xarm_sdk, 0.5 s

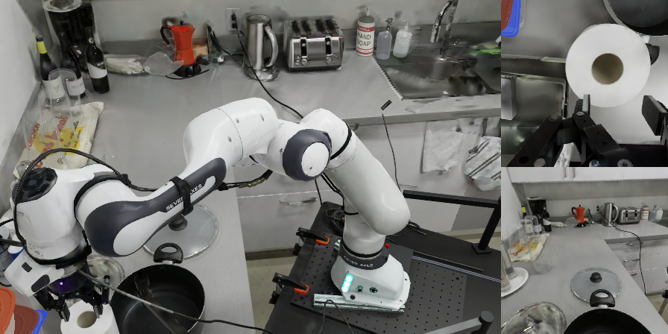R 443 576 332, 0 1 -100, -86 -51 -1, 56. Camera -77 952 1165, 31 -71 -64, -92 -40 0
arm.set_servo_cartesian([443.5, 576.0, 332.0, -179.6, 0.2, -59.5])
arm.set_gripper_position(545)

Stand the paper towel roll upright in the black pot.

arm.set_servo_cartesian([442.6, 536.1, 313.9, -179.9, 0.1, -37.0])
arm.set_gripper_position(551)
